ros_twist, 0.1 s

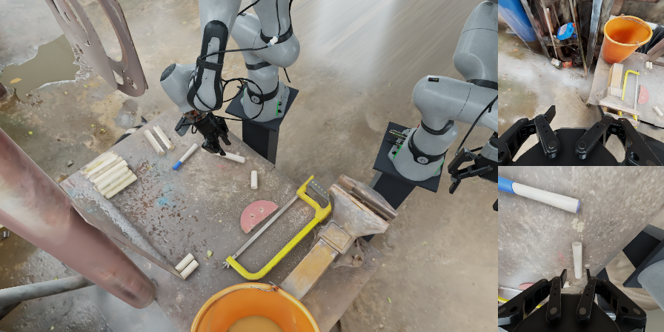R 262 -330 57, -4 47 -88, -100 -9 0, 46. L 348 358 396, 47 0 -88, -2 -100 -1, 90. Camera 876 62 1100, -47 -23 -85, -44 90 0

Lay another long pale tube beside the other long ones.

right_twist: {linear: {x: -0.005, y: -0.001, z: -0.024}, angular: {x: 0.00, y: 0.00, z: 0.00}}
right_gripper: {position: 0.046}
left_twist: {linear: {x: 0.000, y: 0.000, z: 0.000}, angular: {x: 0.00, y: 0.00, z: 0.00}}
left_gripper: {position: 0.090}
